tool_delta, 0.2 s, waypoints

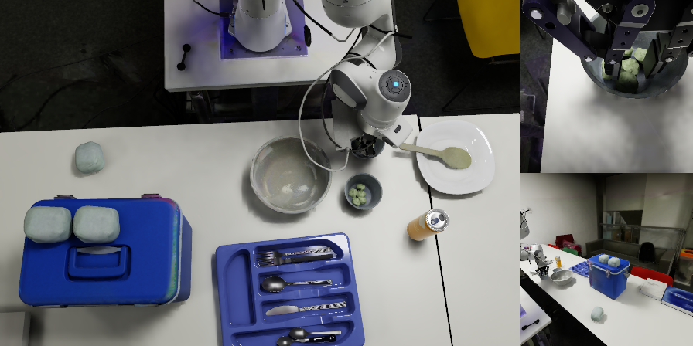R 270 1205 439, -1 100 0, 6 0 -100, 30. Camera 1248, -1 96 28, 100 1 0

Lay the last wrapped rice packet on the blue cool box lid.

R501500497500501500501
